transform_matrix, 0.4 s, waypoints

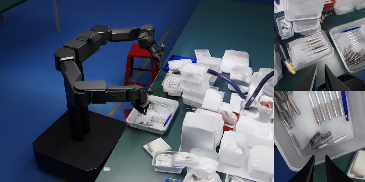R 641 -206 106, 13 19 -97, 96 -26 8, 20. L 598 164 226, 64 -19 -75, -28 -96 0, 15. Base. Camera 1237 -1524 1248, -36 74 -56, 90 44 0
right matrix: 0.238 0.963 0.128 0.641 0.948 -0.259 0.187 -0.206 0.213 0.077 -0.974 0.106; gripper: 0.020
left matrix: 0.719 -0.281 0.636 0.598 -0.211 -0.960 -0.186 0.164 0.663 0.000 -0.749 0.226; gripper: 0.015
base: 0.000 0.000 0.000

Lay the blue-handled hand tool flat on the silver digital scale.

right matrix: 0.236 0.964 0.126 0.641 0.948 -0.256 0.188 -0.206 0.214 0.075 -0.974 0.106; gripper: 0.021
left matrix: 0.719 -0.281 0.635 0.598 -0.211 -0.960 -0.185 0.164 0.662 -0.001 -0.750 0.226
base: 0.012 -0.004 0.041
